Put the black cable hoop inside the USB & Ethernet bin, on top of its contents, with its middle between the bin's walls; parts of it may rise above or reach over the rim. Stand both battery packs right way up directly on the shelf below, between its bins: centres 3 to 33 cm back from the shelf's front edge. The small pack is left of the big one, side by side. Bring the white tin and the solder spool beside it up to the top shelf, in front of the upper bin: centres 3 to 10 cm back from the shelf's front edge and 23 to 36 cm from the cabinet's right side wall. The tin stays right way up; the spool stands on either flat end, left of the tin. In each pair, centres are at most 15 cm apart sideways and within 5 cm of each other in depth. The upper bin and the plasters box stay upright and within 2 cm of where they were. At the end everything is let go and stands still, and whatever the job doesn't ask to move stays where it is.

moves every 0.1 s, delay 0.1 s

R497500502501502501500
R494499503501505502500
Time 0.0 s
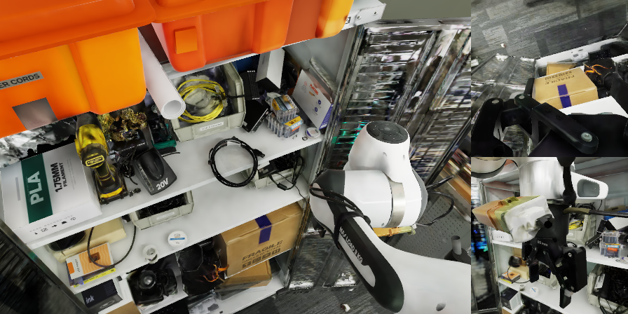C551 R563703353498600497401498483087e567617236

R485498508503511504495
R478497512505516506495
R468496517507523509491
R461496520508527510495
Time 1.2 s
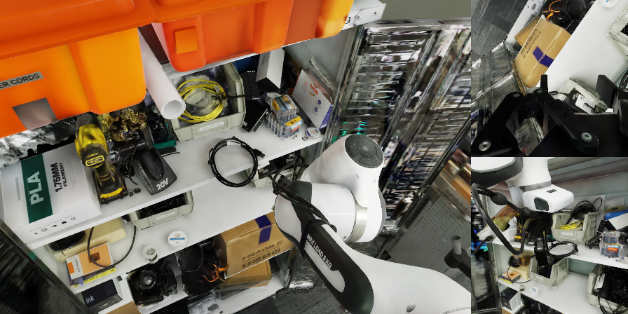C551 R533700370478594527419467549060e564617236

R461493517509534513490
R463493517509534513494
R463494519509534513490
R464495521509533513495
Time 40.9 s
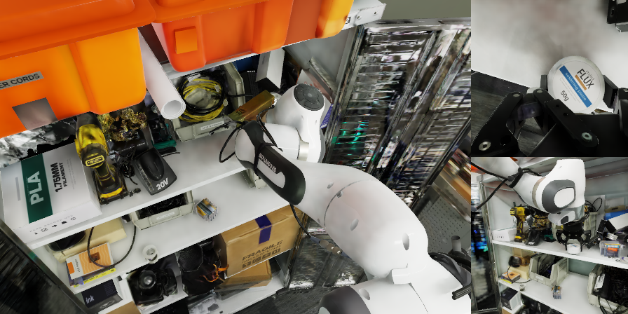C551 R512707418472591531573499568060e554625283

R481498527
R485499518
R487499514
R488499512
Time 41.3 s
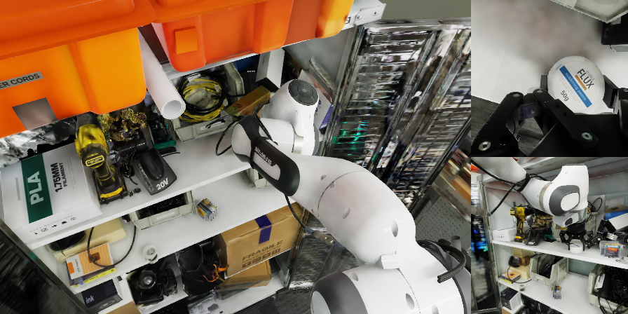C551 R510708423471590532574499568060e554628288

R489499511
R489499511
R489499511
R490499510
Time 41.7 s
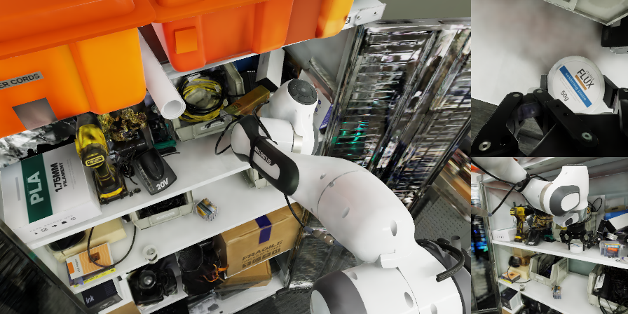C551 R509708424471590532574500568060e553628289

R493499507
R497499504
hold
R503499499
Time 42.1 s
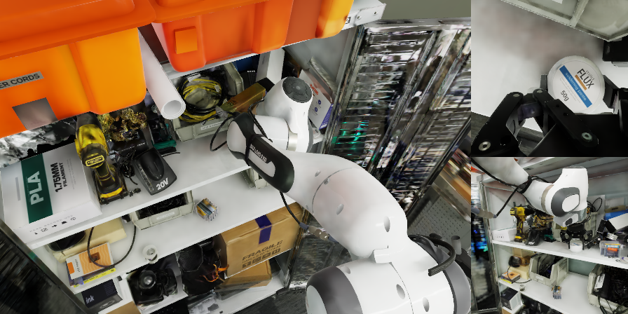C551 R507708427470590533574500567060e552630291

R503499497
R503499497
R503499497500500500517
R503499497500500500517
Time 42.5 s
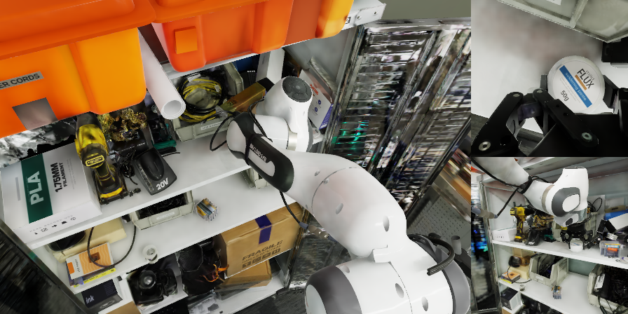C551 R507708427470590533574500567060e552630292

R502499497500500500517
R501498497500499500511
R499497498
R498496498
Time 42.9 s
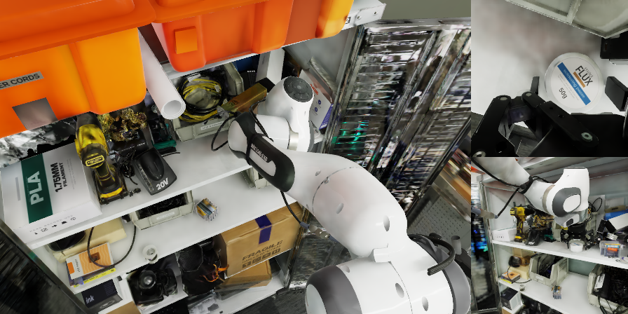C551 R508709427471590532574500567077e552630292

R498496498
R498496498
R498496498
R499497498
R499498498
R499499498
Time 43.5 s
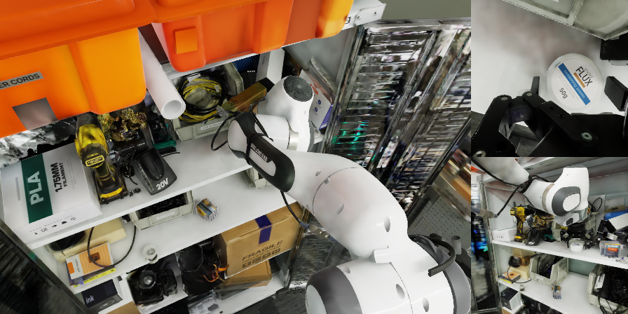C551 R507708427471590532574500567077e552630291

hold
hold
hold
hold
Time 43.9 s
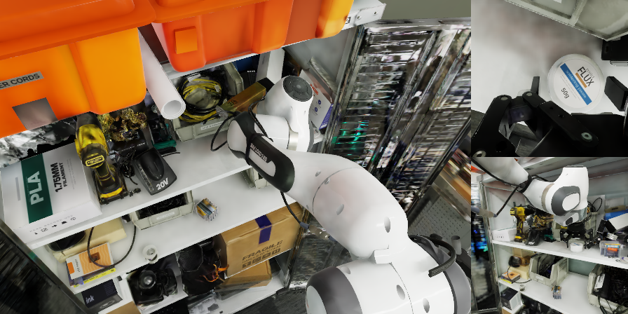C551 R507708426471590532574500568077e552630291

R502497499
R502494498
R505485496
R508478494501500500500
R519468493505499498500
R529461493509498496500
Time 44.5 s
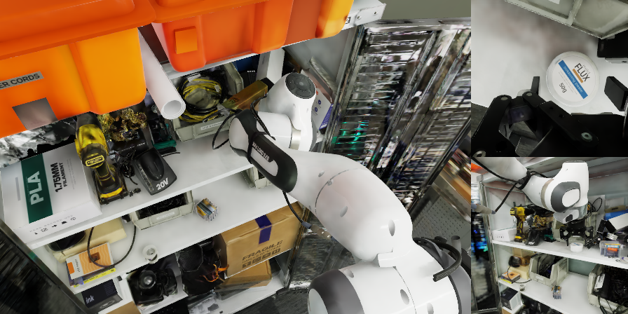C551 R509704426471590533573499568077e553628289

R543462499512499492508
R553466507514501490508
R558477522514506488509
R558487534513510488500
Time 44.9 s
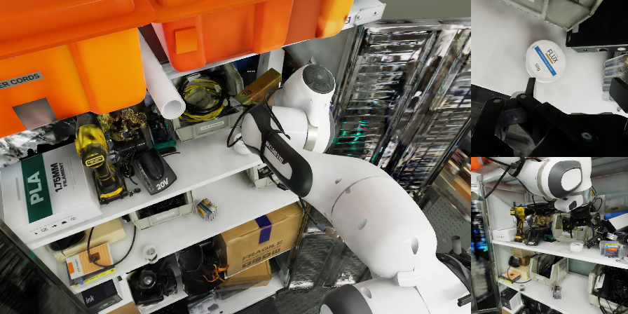C551 R520692425476588542572488568085e555625282

R550498541510513489500
R541504545508515491500
R527505542506513494500
R516504539505510496500
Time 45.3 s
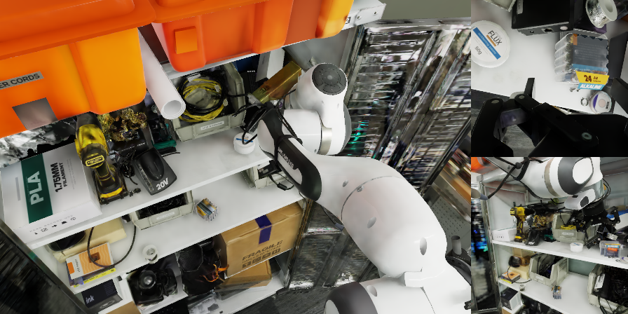C551 R536690432491586550576474559087e557625283

R506502532504507498500
R501499526504505499500
R499498521504503500500
R498498518503503500500
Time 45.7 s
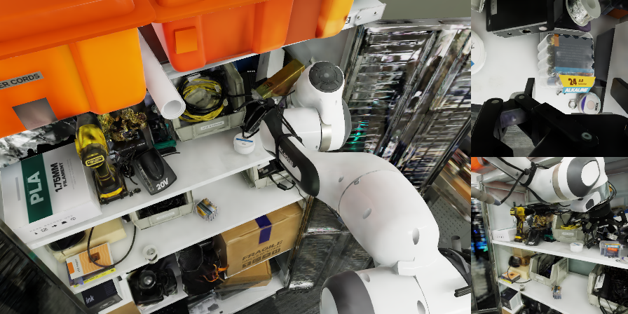C551 R540691437495586551579472555087e556627286

R498498516503503500500
R498499516503503499500
R499500514503502499500
R499501511
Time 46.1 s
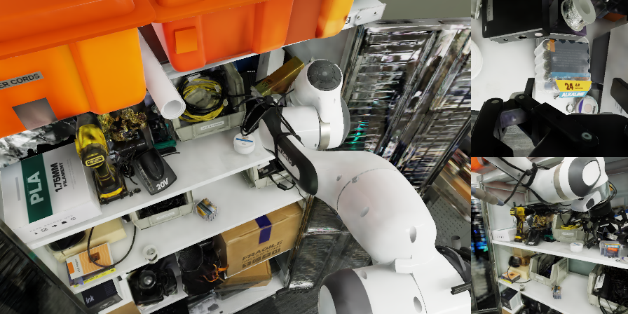C551 R539691439496585553580471553087e556627288

R500501506
R501499502
R501498500
R501498498
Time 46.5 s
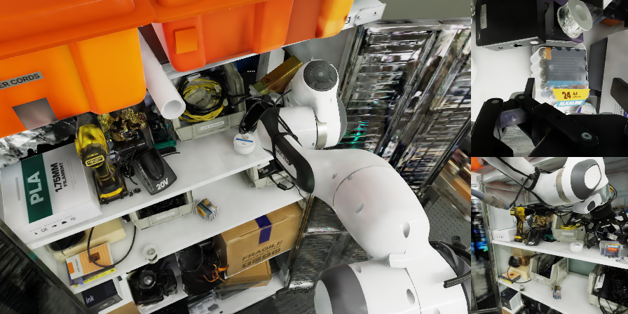C551 R539691442497584554580470552087e555629290

R500499497
R500500497
R500500497
R500500497
R500500497
R500500497
R500500497
R500500497
R500500497
R500500497
R500500497
R500500497
R500500498
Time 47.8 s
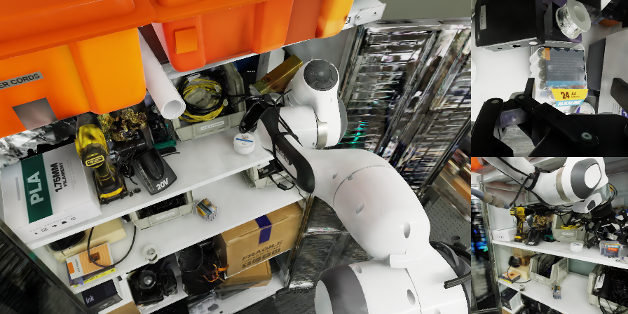C551 R539691442497584554580470552087e555628290

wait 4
R500503502
R499504504499500500500
R499509508498501500500
R499513512497501499500
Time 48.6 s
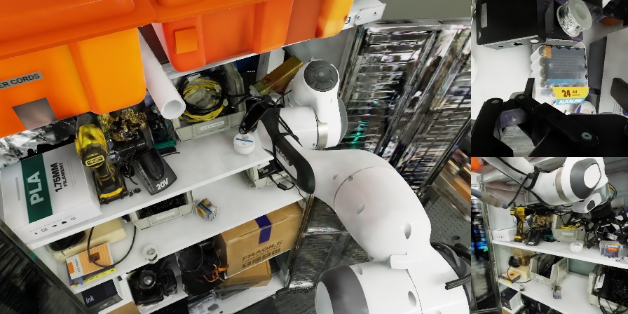C551 R539691441497584554580470552087e555628289

R499518518496502499500
R500520523496502499500
R499521525496502500500
R500521525497502500500
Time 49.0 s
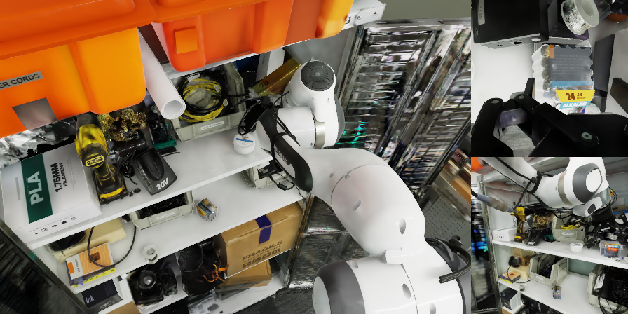C551 R539695442498586551580471552087e555630292

R498521522e489519524
R497520518e488517520
R494518514
R491515512
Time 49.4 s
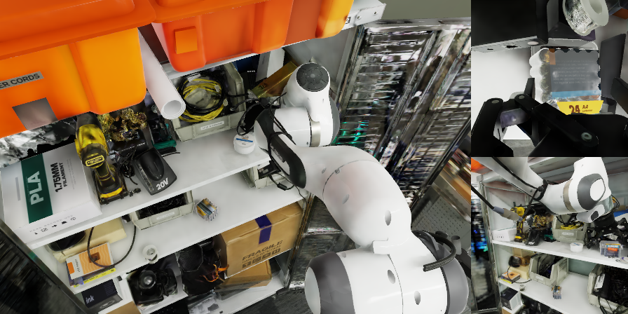C551 R539702446499587549580471552087e553633296

R493510511
R495507511
R496504511
R496504511
